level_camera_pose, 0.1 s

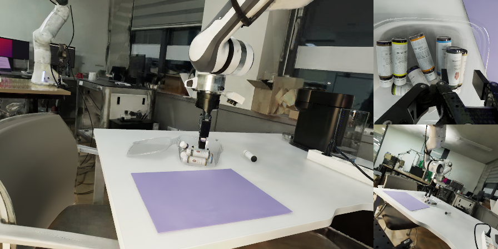R 76 202 743, 1 100 -2, -3 -2 -100, 39. Camera 275, 3 19 98, 99 -13 0
R519550436501600498497498400039

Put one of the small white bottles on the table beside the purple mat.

R519555437500600500495500400039
